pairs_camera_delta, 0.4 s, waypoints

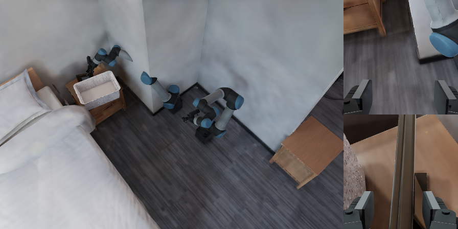R -824 -411 2903, -62 62 48, -29 -75 60, 40. L 123 18 2540, -54 -18 82, 81 -38 44, 49. Camera 2947, 0 -49 -87

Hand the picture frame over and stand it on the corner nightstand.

R: position x=-7 y=+10 z=+13 rotation rx=+0.0 ry=+0.6 rz=-0.5 | L: position x=+0 y=+0 z=+0 rotation rx=-0.1 ry=+0.1 rz=-0.7 grip=+1
